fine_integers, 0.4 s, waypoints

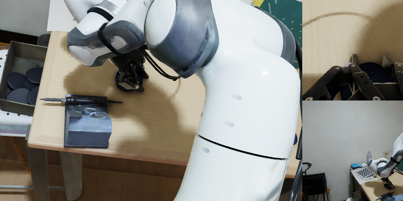R 537 -215 15, -36 -56 -75, -81 59 -5, 43. Camera 39 193 867, 42 -40 -82, -34 -90 26
53731,-21504,1476,11054,-22118,4773,4313

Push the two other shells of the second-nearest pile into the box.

57359,-16592,-598,11834,-21845,4356,4234
